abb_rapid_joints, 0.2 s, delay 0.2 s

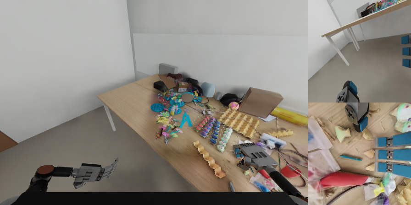R joints 82 -48 63 78 -112 -29 -35, 433 -576 17, -4 -14 -99, -85 53 -4, 36, tips -99 -63 137, -99 -111 135, -74 -129 132, -48 -144 129. L joints -80 -76 -121 74 -68 -101 8, 457 433 -93, 88 28 -37, 28 -96 -5, 144, tips -104 36 147, -157 205 127, -127 221 126, -94 234 127. Torso joints 504. Base. Camera 123 1 729, 81 0 -58, 0 -100 0
T_ROB_R: MoveAbsJ [82.0,-47.6,62.9,78.3,-112.2,-29.0,-34.8], vmax, fine, tool0;
T_ROB_R: g_MoveTo 35.6;
T_ROB_R: Set_thumb [-99.0,-63.5,137.3];
T_ROB_R: Set_index [-99.0,-111.1,135.4];
T_ROB_R: Set_middle [-74.0,-128.7,132.5];
T_ROB_R: Set_ring [-47.6,-144.1,129.1];
T_ROB_L: MoveAbsJ [-79.8,-76.0,-121.3,73.9,-68.0,-100.6,8.0], vmax, fine, tool0;
T_ROB_L: g_MoveTo 144.4;
T_ROB_L: Set_thumb [-104.3,35.6,147.1];
T_ROB_L: Set_index [-156.9,204.6,127.0];
T_ROB_L: Set_middle [-126.6,221.1,126.3];
T_ROB_L: Set_ring [-94.5,234.5,126.8];
Set_torso [504.4];
Set_base [0.0,0.0,0.0];

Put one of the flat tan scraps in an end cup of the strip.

T_ROB_R: MoveAbsJ [83.0,-47.8,62.3,77.2,-112.7,-29.2,-34.1], vmax, fine, tool0;
T_ROB_R: g_MoveTo 27.1;
T_ROB_R: Set_thumb [-98.6,-66.7,135.2];
T_ROB_R: Set_index [-93.1,-102.2,130.0];
T_ROB_R: Set_middle [-68.6,-119.9,127.2];
T_ROB_R: Set_ring [-42.5,-135.0,123.6];
T_ROB_L: g_MoveTo 144.5;
T_ROB_L: Set_thumb [-104.5,35.6,147.1];
T_ROB_L: Set_middle [-126.6,221.2,126.2];
T_ROB_L: Set_ring [-94.5,234.6,126.8];
